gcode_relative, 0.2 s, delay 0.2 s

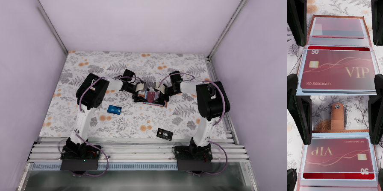R 349 -107 35, 10 70 -71, 99 -16 -2, 92. L 363 -52 21, -14 -87 -46, -99 16 1, 87. Camera -110 4 850, 49 -4 -87, 0 -100 4

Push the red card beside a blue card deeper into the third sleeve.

T1 G91 G1 X-0.1 Y0.3 Z-0.2 A0.0 B0.0 C0.0 S93.1
T2 G91 G1 X0.0 Y0.0 Z0.0 A0.0 B0.0 C0.0 S87.1
